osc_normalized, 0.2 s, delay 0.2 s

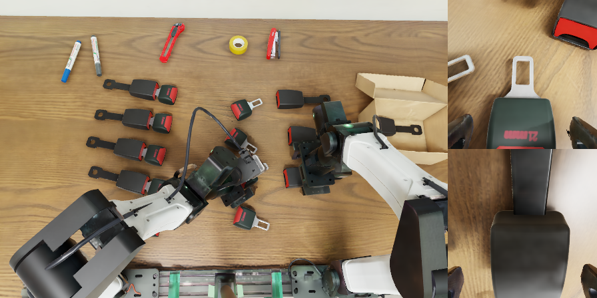R 254 -194 34, -2 18 -98, -99 -12 0, 84. L 251 -55 32, 34 -63 -70, -88 -47 -1, 72. Camera 60 28 788, 33 -4 -94, -2 -100 3

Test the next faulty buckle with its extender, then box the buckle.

[0.001, 0.001, 0.003, 0.000, 0.000, 0.000, -0.77, 0.004, 0.000, 0.005, 0.008, 0.002, 0.000, -0.51]
